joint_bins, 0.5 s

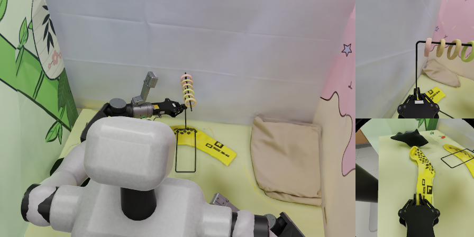R joints -44 53 0 -118 11 5 39, 221 -144 28, 27 72 -64, 94 -34 0, 9. L joints -38 15 31 -57 -25 13 -44, 616 -9 155, 47 -84 -26, -84 -52 14, 4. Camera -360 -133 1241, 64 10 -76, 15 -99 0

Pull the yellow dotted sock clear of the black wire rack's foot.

124 130 133 123 131 130 128 172 128 128 128 128 128 128 128 0
